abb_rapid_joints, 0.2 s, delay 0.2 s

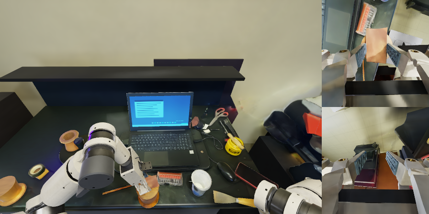R joints 162 -88 17 121 100 -136 -130, 213 -357 90, -20 -45 -87, 97 -24 -9, 44. L joints -133 -119 152 -97 -20 118 -3, 407 48 130, 7 -26 -96, -97 -26 0, 44. Base. Camera 168 -1 676, 79 -2 -61, -2 -100 0
T_ROB_R: MoveAbsJ [161.9,-87.8,17.1,121.3,99.7,-135.9,-129.6], vmax, fine, tool0;
T_ROB_R: g_MoveTo 43.9;
T_ROB_L: MoveAbsJ [-132.8,-119.1,151.5,-96.7,-19.7,118.4,-3.5], vmax, fine, tool0;
T_ROB_L: g_MoveTo 44.2;
Set_base [0.0,0.0,0.0];

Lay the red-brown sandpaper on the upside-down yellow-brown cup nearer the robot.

T_ROB_R: g_MoveTo 44.1;
T_ROB_L: MoveAbsJ [-134.8,-116.1,153.8,-96.6,-23.6,115.3,-6.4], vmax, fine, tool0;
T_ROB_L: g_MoveTo 37.3;
